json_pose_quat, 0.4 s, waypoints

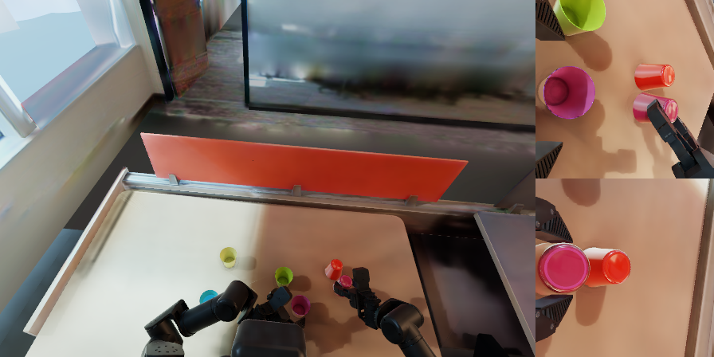R 433 -308 89, 63 17 -76, 26 -97 0, 63. L 313 -101 118, 45 -53 -72, -76 -65 0, 108. Camera -43 2 1241, 66 4 -75, 9 -100 3
{"right": {"position": [0.433, -0.308, 0.089], "rotation": [0.046, -0.930, -0.123, -0.343], "gripper": 0.063}, "left": {"position": [0.313, -0.101, 0.118], "rotation": [0.155, 0.841, -0.391, 0.340], "gripper": 0.108}}

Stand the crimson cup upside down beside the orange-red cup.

{"right": {"position": [0.440, -0.305, 0.063], "rotation": [0.046, -0.931, -0.123, -0.341], "gripper": 0.048}, "left": {"position": [0.331, -0.124, 0.085], "rotation": [0.156, 0.843, -0.389, 0.338], "gripper": 0.095}}
